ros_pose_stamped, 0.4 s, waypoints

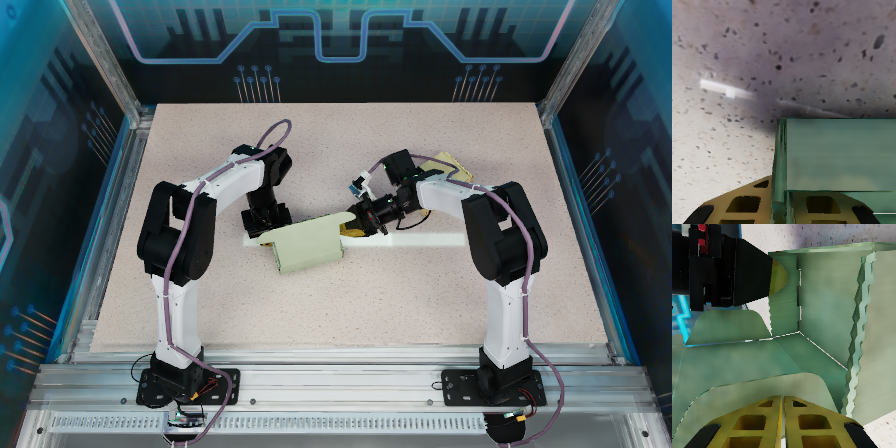R 317 -1 88, -25 89 -38, 9 -37 -93, 0. L 317 157 34, -18 -5 -98, 29 -96 0, 6. Camera -167 7 946, 50 0 -86, 0 -100 0
right_pose: {position: {x: 0.3170, y: -0.0013, z: 0.0877}, orientation: {x: -0.823, y: -0.109, z: 0.076, w: 0.552}}
right_gripper: {position: 0.0000}
left_pose: {position: {x: 0.3167, y: 0.1571, z: 0.0336}, orientation: {x: 0.985, y: 0.146, z: -0.096, w: 0.013}}
left_gripper: {position: 0.0060}

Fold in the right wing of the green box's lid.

right_pose: {position: {x: 0.3153, y: 0.0004, z: 0.0833}, orientation: {x: -0.825, y: -0.105, z: 0.080, w: 0.550}}
left_pose: {position: {x: 0.3167, y: 0.1571, z: 0.0335}, orientation: {x: 0.984, y: 0.147, z: -0.096, w: 0.013}}
left_gripper: {position: 0.0000}
